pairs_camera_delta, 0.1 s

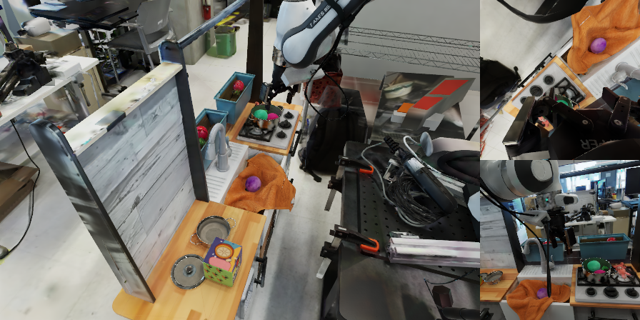R 135 -188 982, -4 69 72, -88 32 -36, 88. Camera 883, 1 -75 -66

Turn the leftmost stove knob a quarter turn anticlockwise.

position x=+19 y=+10 z=+89 rotation rx=+2.4 ry=+4.5 rz=+4.7
